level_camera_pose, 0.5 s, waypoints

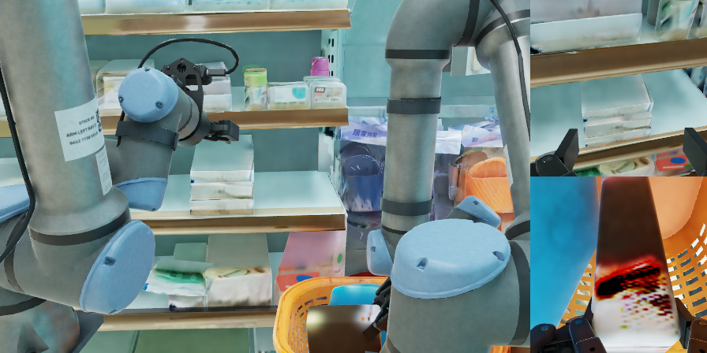R 204 655 887, -58 81 4, -16 -7 -98, 62. L -113 303 990, 16 47 87, 99 -3 -16, 87. Camera 1367, 0 36 93, 100 0 0
R551664472442581504484493402062 L472576497516547587599497484087

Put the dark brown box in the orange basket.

R551665472442581504483494402040
